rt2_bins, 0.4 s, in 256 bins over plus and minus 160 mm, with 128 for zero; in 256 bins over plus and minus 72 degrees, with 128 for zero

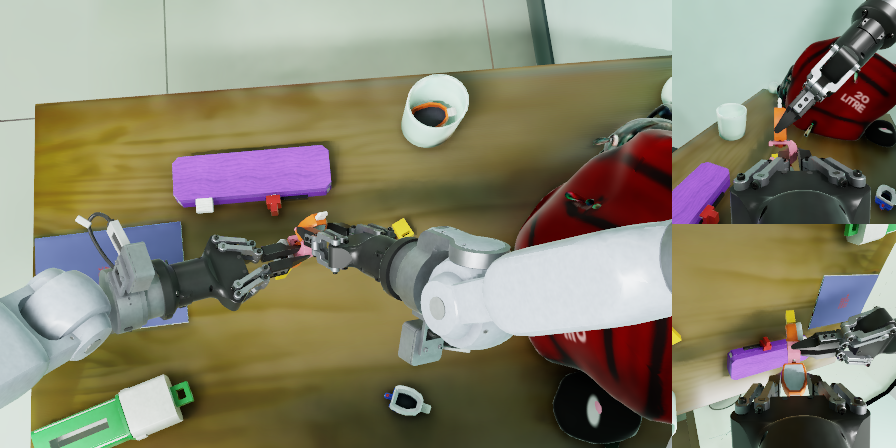R 422 45 187, 49 53 -69, -21 84 50, 33. L 399 63 163, 24 -90 -36, -94 -31 13, 11. Camera 121 43 1229, 28 -2 -96, -9 -100 0

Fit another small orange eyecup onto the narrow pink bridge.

0 128 129 127 128 128 128 255 128 128 128 128 128 128 255
